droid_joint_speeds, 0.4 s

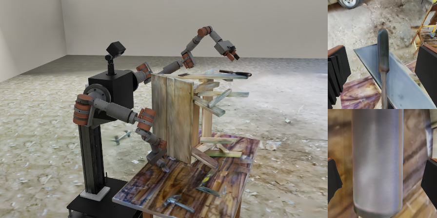R joints -15 81 -30 -80 90 21 -72, 308 -29 65, -8 56 -82, 47 75 47, 71. L joints -34 62 -9 -49 -87 77 -13, 725 335 745, 72 -31 -62, -39 -92 0, 58. Camera 946 -1676 1093, -32 88 -34, 94 34 0

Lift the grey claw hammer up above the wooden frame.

[0.29, -0.22, 0.01, -0.34, 0.10, 0.08, 0.03, 0.00, 0.00, 0.00, 0.00, 0.00, 0.00, 0.00, 0.00, 0.20]
